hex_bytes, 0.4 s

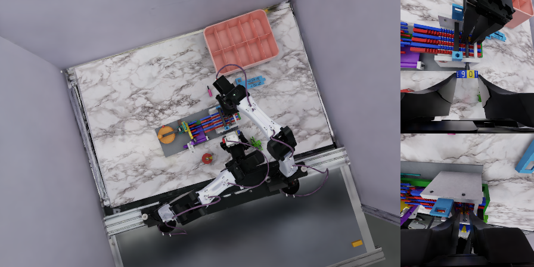R 122 1370 162, -13 99 -5, 92 14 37, 22. L 155 1365 63, -17 47 87, 89 -30 34, 50. Camera 1462, 0 100 5, 100 0 0

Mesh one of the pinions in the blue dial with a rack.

801804800800800800FFF86C81B8C47EE7DB7F97E1
